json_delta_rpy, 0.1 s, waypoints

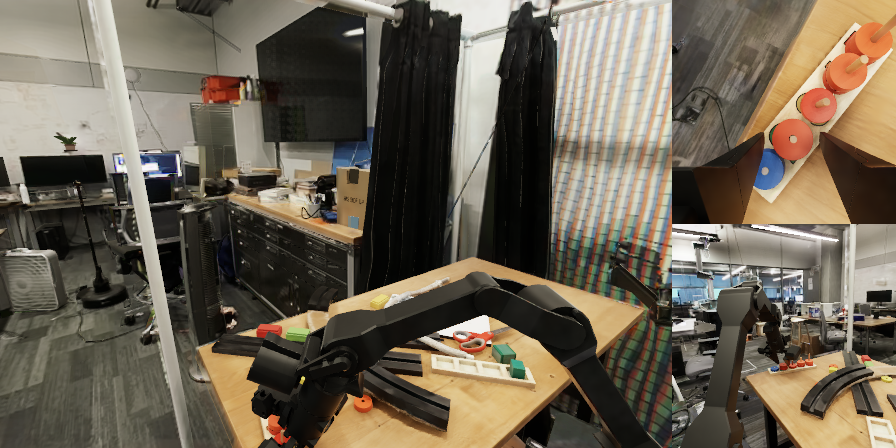R 387 336 41, 38 13 -92, 34 -94 0, 50. Camera 29 552 519, 72 -64 -24, -67 -75 -1

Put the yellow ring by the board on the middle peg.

{"arm": {"position": {"x": -0.2, "y": -0.4, "z": -0.6}, "rotation": {"roll": -0.3, "pitch": 0.7, "yaw": 0.0}, "grip": 0.54}}
